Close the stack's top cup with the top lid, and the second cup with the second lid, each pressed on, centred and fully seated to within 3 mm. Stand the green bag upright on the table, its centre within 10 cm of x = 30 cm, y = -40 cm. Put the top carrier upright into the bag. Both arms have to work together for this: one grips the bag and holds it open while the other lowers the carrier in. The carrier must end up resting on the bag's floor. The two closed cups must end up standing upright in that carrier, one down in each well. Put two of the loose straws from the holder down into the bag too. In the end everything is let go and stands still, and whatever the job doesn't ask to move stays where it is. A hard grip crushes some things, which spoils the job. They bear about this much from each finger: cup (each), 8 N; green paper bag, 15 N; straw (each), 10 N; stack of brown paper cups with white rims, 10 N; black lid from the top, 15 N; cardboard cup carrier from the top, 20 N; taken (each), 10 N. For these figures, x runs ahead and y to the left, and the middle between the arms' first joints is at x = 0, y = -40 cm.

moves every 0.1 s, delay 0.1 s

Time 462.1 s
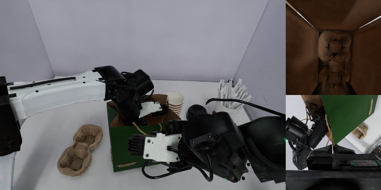C541 R506589317439550562492574433004 L500628349534594509525501403032

R496494508 L507458506504501488500
R496494506 L504452504504501486500
R496494504 L502450503503501486500
R496494504501499501527 L497449501504501484500
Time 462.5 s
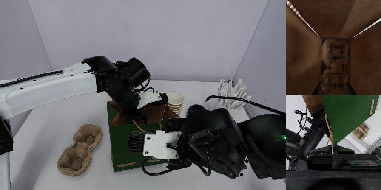C541 R505589319439550562492574433004 L501616350543589513525502403032

R497494504501499501527 L494450500504500483500
R497494504501500501519 L492456499504500483500
R498495503 L484464498504500484500
R498497502 L479473498503499485500
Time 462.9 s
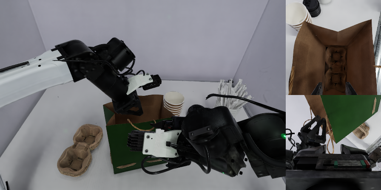C541 R505588319439549562492574433030 L497600349556581517526503404032

L476481499503499486500
R509496493 L473483502503498486500
R517489484 L472483505504498485500
R522486479 L475487507503498486500
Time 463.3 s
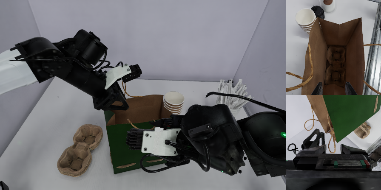C541 R505587319439549562492575434030 L486593347564574522530502405032

R532485481496504503500 L478498517502497488500
R541486488492508506500 L482508526501496489500
R542491495490510506500 L487515529499497492500
R543498501487513507500 L496514523499499494500
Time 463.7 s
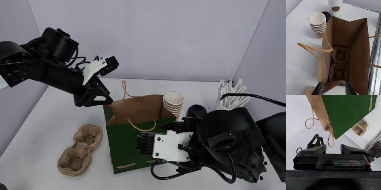C541 R510584314438549561490572431030 L474591350569567527538499407032

R542506504484515508500 L506505513501502495500
R542511507482517509500 L511502507502504496500
R543515509480518509500 L510504506501503497500
R544520510479518509500 L509506505501503498500
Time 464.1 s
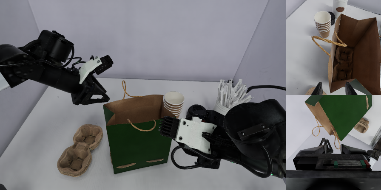C541 R519581315439550561474560424030 L472592353570565529539498408032

R543525509478518508500 L509506505501502498500
R540528508479519507500 L508506505
R538527507479519507500 L506505505
R536528508480520507500 L503504504
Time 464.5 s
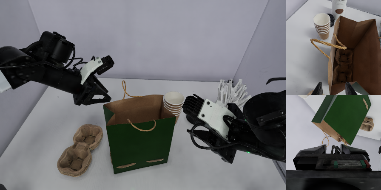C541 R530582320443554562454542422030 L474592354572564528538498408032

R536528509480521507500 L501503502
R535528510481522506500
R534527511482523506500
R533528513483523505500
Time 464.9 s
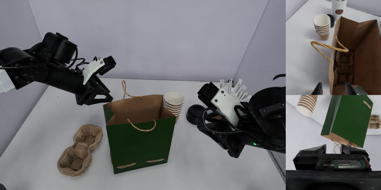C541 R538585324450558564435523428030 L475593355572563528538498407032

R532529514483523505500
R531529516484524505506
R529529517484524504506
R527529519485524503508
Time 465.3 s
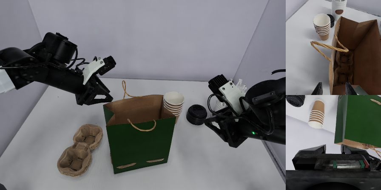C541 R545588331460563566418508443033 L475593355572563528538498407032

R524531521485525502500
R520532524486525501507
R517532525486525500505
R516530529487526500508
